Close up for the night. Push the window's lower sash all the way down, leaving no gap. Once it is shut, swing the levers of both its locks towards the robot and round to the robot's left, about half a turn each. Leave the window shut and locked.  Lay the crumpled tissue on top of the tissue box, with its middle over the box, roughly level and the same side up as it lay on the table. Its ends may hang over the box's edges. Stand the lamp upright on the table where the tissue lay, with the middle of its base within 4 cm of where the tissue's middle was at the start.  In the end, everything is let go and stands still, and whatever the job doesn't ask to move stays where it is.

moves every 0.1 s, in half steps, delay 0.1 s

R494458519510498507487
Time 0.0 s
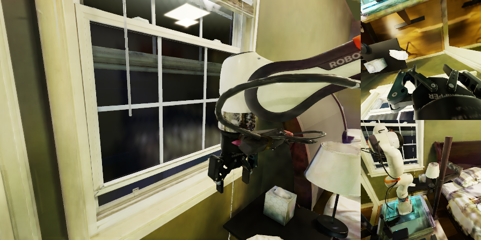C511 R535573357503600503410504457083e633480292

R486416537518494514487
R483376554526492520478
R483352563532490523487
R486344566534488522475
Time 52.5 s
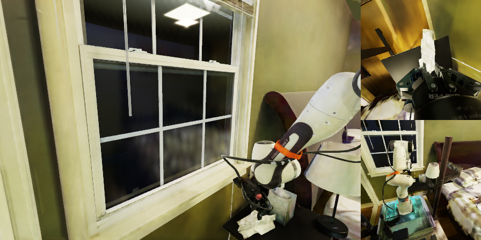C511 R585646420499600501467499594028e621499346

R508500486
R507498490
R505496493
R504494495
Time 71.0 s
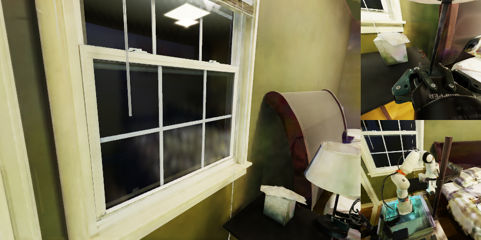C511 R682654434473530592596498529043e672519358

R507524514497502503460
R507524514497502503466
R505522513497502503476
R500518509497500503485
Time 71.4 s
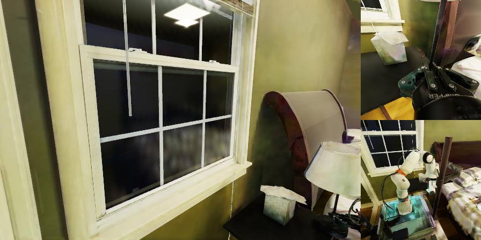C511 R683655435473530592596499528011e672519358

R498516505497500501489
R497516503497500501489
R497516501497500501489
R497516501
R497516501
R498516499
R498516499
R498516499
R498516499
R498516499
R498516499
R498516499
R498516499
R498516499
R498516499
R498516499
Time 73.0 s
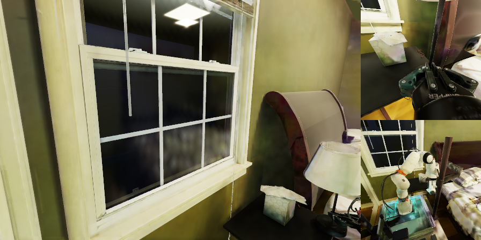C511 R683655436473530592596500528011e672520358

R498516499
R498516499
R498516499
R498516499
R485488494497498501490
R475460487497496501490
R450454469497482501490
R427446452497470501490
R420442443500466500490
R418438433502462501490
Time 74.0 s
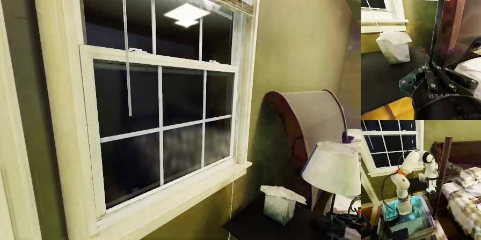C511 R676655433465533588593501537011e671518358

R418432429504458502490
R430430436506462501490
R425426438508462501490
R418422438509460504490
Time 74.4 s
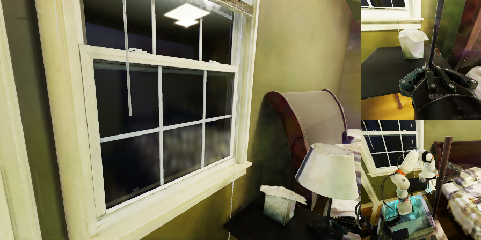C511 R667655425450536579584502553011e670516357

R422420444511464505490
R415420445513464506490
R409418449515464506490
R403416448515462506490
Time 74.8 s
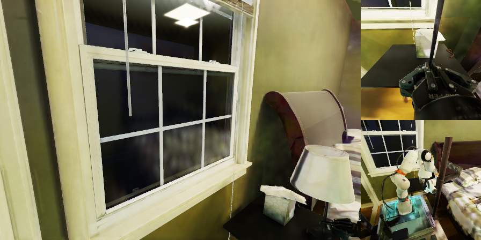C511 R656654418436537568574503567011e668514357

R397418450515464505490
R393420455515466505490
R390422458516468507490
R412424466516476507490
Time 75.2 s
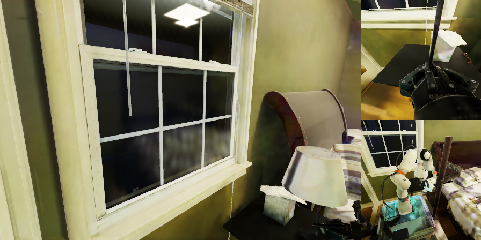C511 R642653412426537557562504578011e664513358

R413428468516478507490
R412432472515480506490
R401434472515478506490
R419434475515482505490
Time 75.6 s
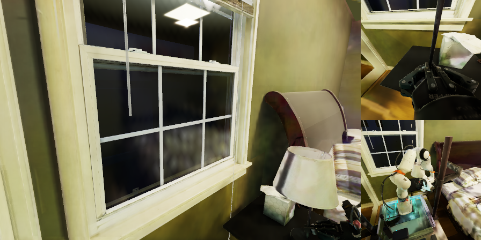C511 R630652410421535550555505583011e660513359

R416438478514482504490
R412442481514484504490
R404444484514486504490
R422444488514490504490
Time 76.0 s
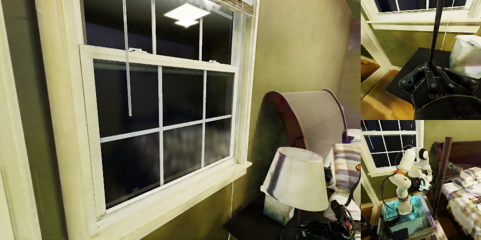C511 R616653408416534543547505588011e655513360

R420446489514490504490
R417448490514490504490
R410450491514490504490
R427450492514492504490
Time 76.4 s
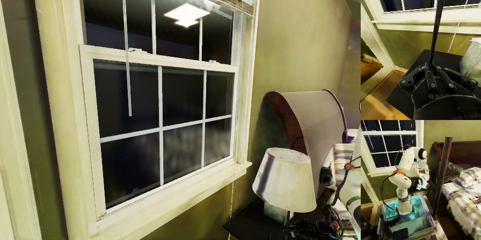C511 R606653408415534539543505590011e651513361

R425456491514490504490
R430460491514492504490
R433462492514492504490
R439464495514492504490
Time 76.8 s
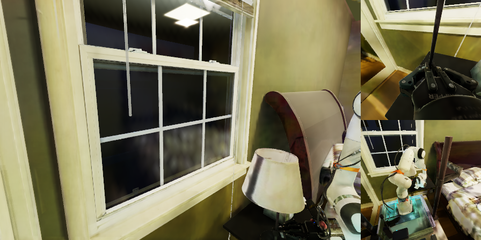C511 R594654406413535535539505592011e646513363

R456462496513494506490
R471470500513496506490
R485476504513498506490
R492482508513500506490
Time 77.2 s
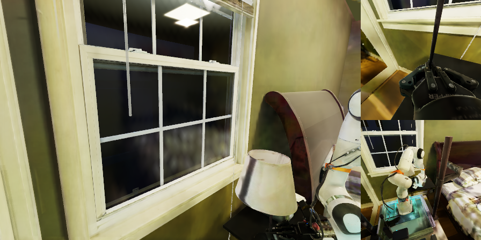C511 R590654405412535533537504593011e644514363

R493482506513500506490
R494488504511500505490
R496494505511500505490
R497496503511500505490
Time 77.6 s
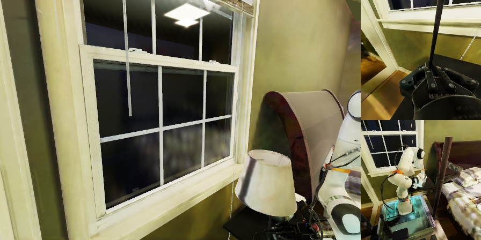C511 R589655406412534533536503593011e644514364

R497502503509500504490
R497506501509500504490
R500506500507500503490
R502504501507500503490
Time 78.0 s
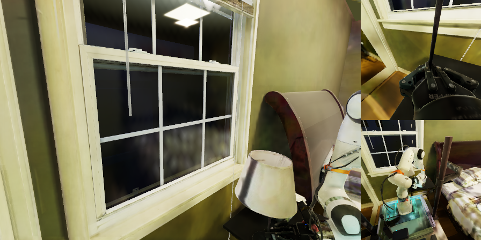C511 R589655406412532533536503593011e644515364

R503504499506500501490
R503504499506500501490
R503504497506500501490
R503504497506500501490
R503504497506500501490
R503504497506500501490
R503504497506500501490
R503504497506500501490
R503504497506500501490
R503504497506500501490
R503504497506500501490
R503504497506500501531
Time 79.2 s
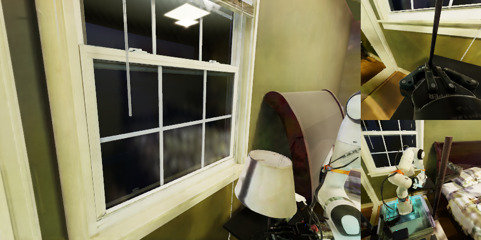C511 R589655406411532534536503593011e644516365

R503504497506500501531
R503504497506500501529
R503498499506500501520
R504490502506500501511
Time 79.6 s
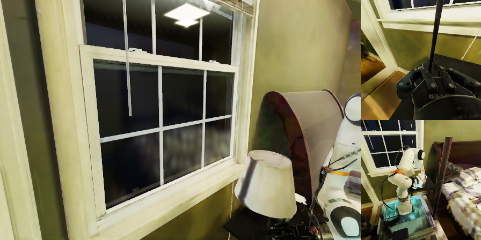C511 R589658406412532534536502593040e645517366

R503484503
R503484503
R504484502
R503486499
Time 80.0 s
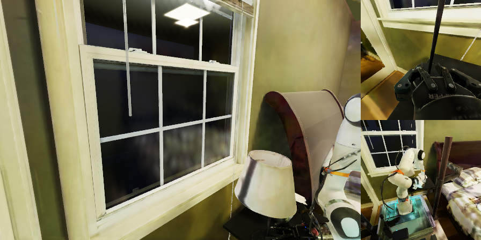C511 R589657406411531534536500593041e645518366

R503488499
R500490496
R501494494
R500496491
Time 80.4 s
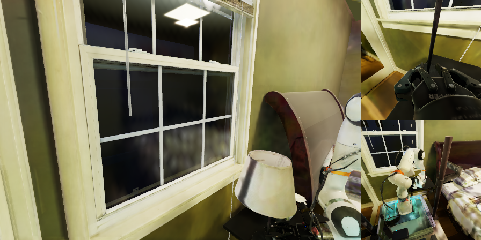C511 R589656407412531535536499593041e645517365

R525490483497500501520
R551486474497500501520
R574476467497500497532
R579470465496498494523
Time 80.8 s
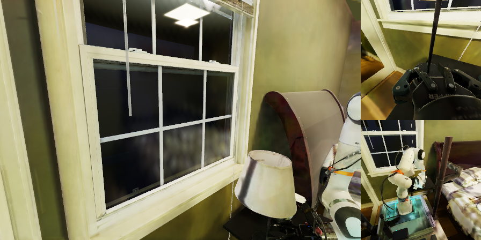C511 R596655404412532536538500593067e647514363

R566470470496498494514
R549468474494496493511
R535470476493496490506
R528476477491496490506
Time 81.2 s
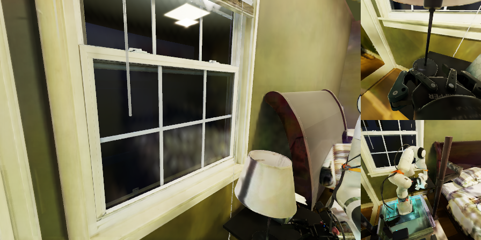C511 R604651402414535537538498592082e649510359

R526482481490496489500
R523486482489496491500
R523492484489494491500
R520494485489494491500
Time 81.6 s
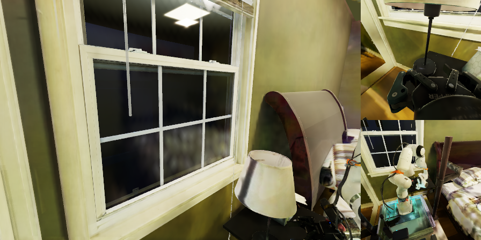C511 R607647400415538536538498592083e649505355

R519496487489496491500
R519496487489496491500
R516500488491496491500
R511502490492496492500
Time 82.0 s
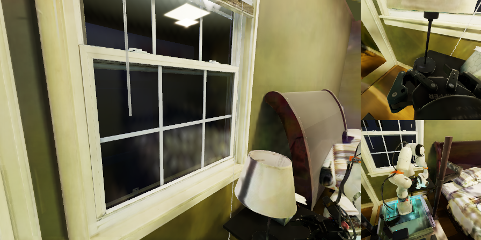C511 R609646399416540536538498592083e649503353

R508504492492496494500
R505508493492496494500
R504508495492496494500
R504508495491496496500
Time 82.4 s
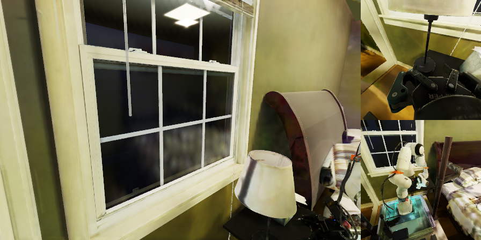C511 R610646398416542535538498592083e649502352

R502506496493496497500
R500504500
R499504502
R498504504
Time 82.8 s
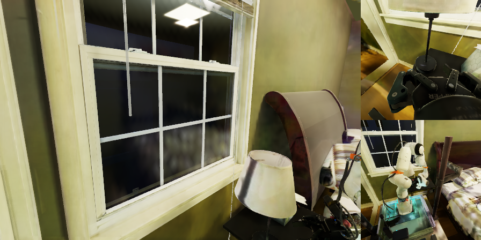C511 R610646397416544533537500593083e648501351

R500504504
R502504505
R503504503
R501504503
